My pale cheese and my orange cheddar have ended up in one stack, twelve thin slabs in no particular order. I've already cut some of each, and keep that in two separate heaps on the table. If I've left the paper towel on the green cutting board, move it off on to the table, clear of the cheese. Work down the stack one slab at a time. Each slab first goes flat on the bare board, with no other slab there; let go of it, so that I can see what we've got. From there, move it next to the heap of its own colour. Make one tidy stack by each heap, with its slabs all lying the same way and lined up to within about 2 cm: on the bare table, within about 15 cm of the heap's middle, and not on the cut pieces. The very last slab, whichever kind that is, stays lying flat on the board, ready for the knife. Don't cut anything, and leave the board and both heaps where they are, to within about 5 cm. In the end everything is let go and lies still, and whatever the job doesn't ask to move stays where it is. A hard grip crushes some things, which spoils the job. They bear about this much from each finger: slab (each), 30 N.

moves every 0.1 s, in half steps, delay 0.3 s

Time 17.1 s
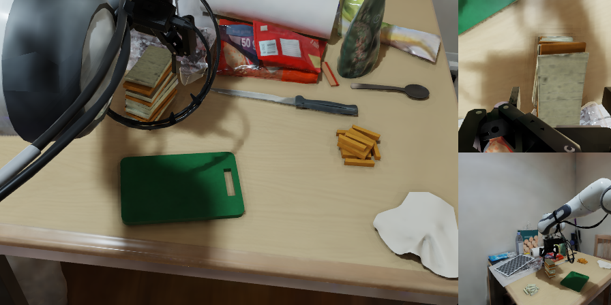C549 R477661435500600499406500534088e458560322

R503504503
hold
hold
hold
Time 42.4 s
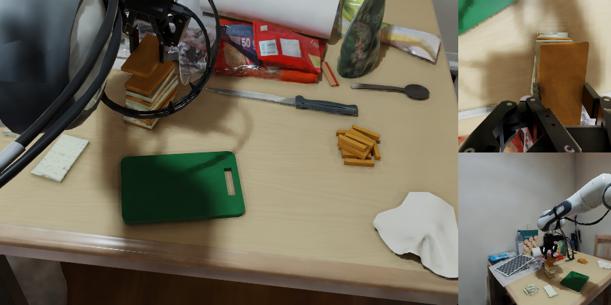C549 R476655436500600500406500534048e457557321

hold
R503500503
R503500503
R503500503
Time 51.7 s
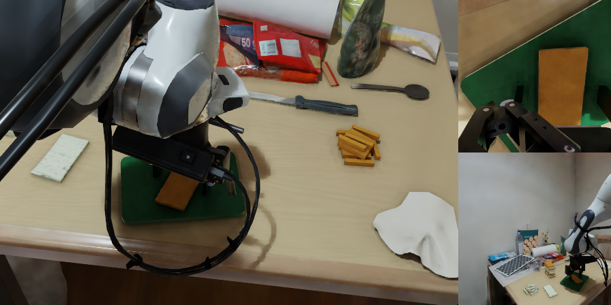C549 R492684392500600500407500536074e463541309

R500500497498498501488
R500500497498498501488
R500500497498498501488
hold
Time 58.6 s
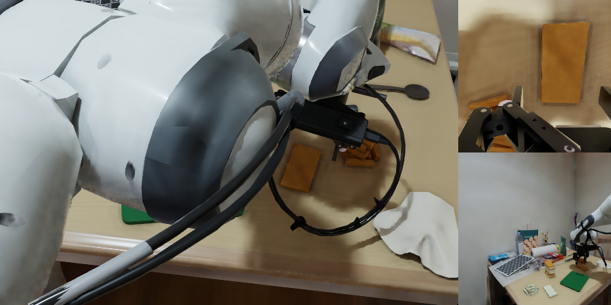C549 R545680410503600505406501533082e484564316

R489478475494500502500
R492482481
R493488485
R495496491
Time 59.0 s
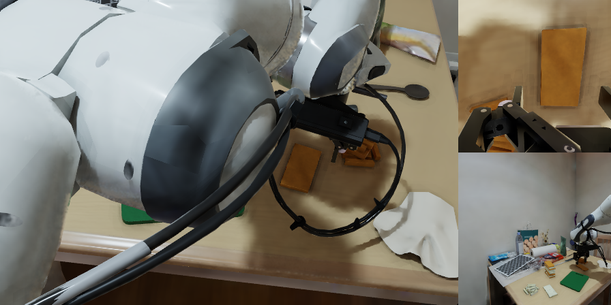C549 R544680409502600503406501533082e484564316

R499502496
R502506499
R505506503
R507504505
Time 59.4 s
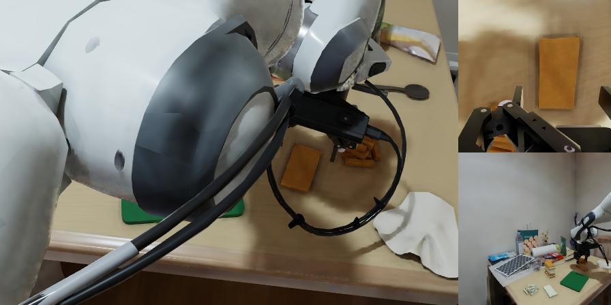C549 R542677406501600501406500533082e483561315

R505502506
R505502506
R504502507
R504502507
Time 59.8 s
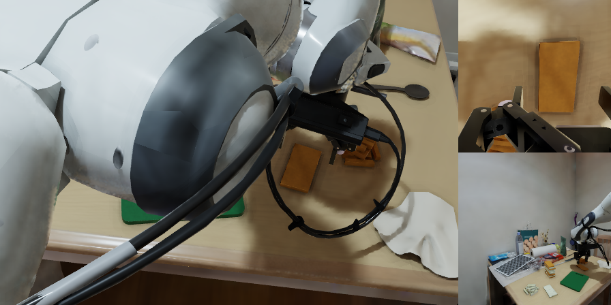C549 R542677406501600501406501533082e483560314

R504502507
R495492512
R483484517
R448466531
R415452542
R382436552498504501500
R359428553
R348424549495504504500
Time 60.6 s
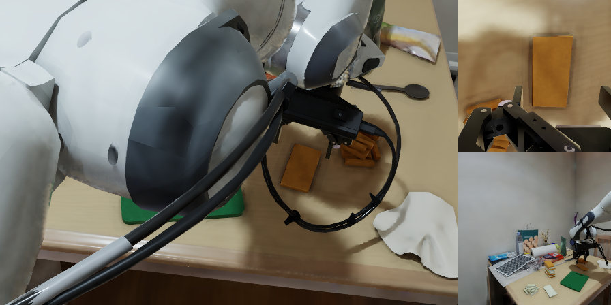C549 R539676409502600502405501532082e481560315

R348424543494504505500
R350432542494506505500
R351440543494506505500
R352454548495506504500
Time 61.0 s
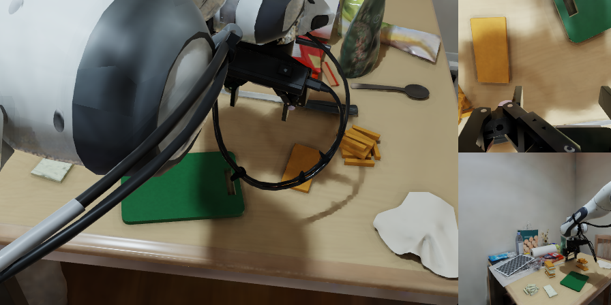C549 R519666420502600503405501531082e472556317

R350466552494504502500
R364488549494504502500
R378504547494504502500
R423536536494504502500
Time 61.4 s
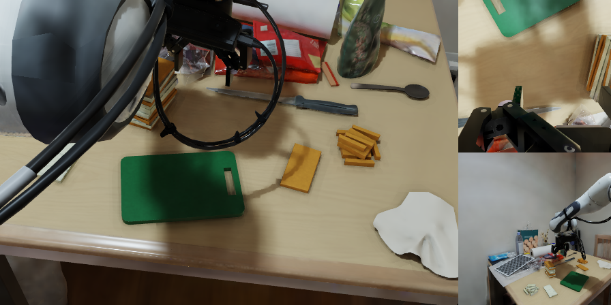C549 R496658428501600503405500532082e463553318

R458562525496504501500
R490566513496506501500
R502556509497506503500
R505534512
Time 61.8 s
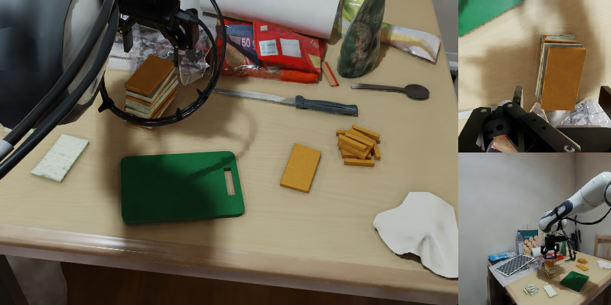C549 R477657434501600502405500532082e457555320

R504516515
R503506513
R502502514
R502504512
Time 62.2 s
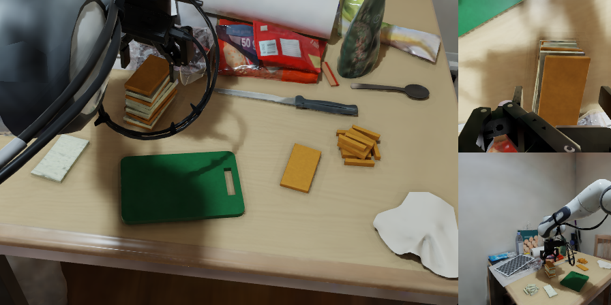C549 R476665434501600499405501532082e457560322

R501506510
R501508507
R498506504
R497504503
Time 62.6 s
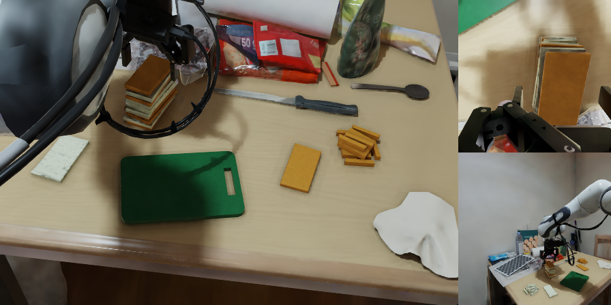C549 R477664435501600500406501533082e457561322

hold
hold
R497496497
R499498496
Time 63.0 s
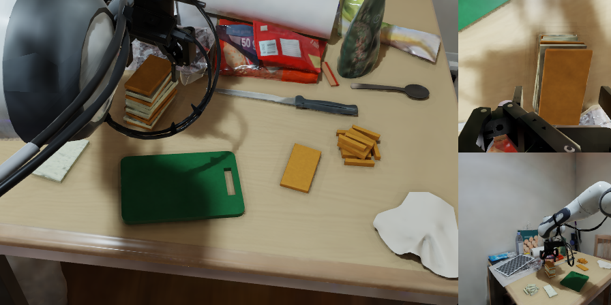C549 R477666436500600500406500534082e458562323

R499498496
R499498496
R499498496
R499498496
R499498496
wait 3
